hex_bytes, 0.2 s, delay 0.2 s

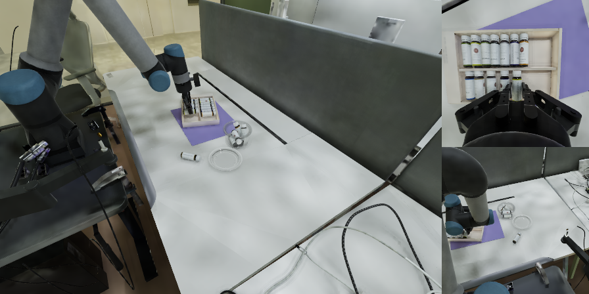R -155 541 902, 14 99 2, 15 0 -99, 22. Camera 583, 0 66 75, 100 0 0

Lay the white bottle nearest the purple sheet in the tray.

81481174C7FB803807911
